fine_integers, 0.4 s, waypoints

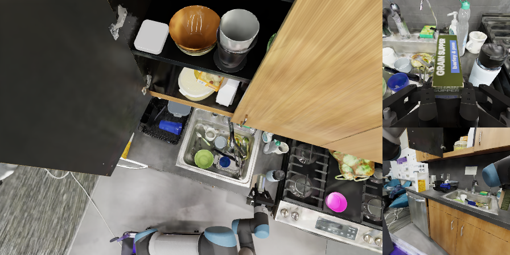R 528 -521 321, 82 -3 -58, -4 -100 0, 32. Camera 444 -122 1686, 26 6 -96, 20 -98 -1
52842,-52083,32086,27699,-540,14373,3244

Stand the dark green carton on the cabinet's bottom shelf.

55521,-40253,41820,27704,-496,14367,0
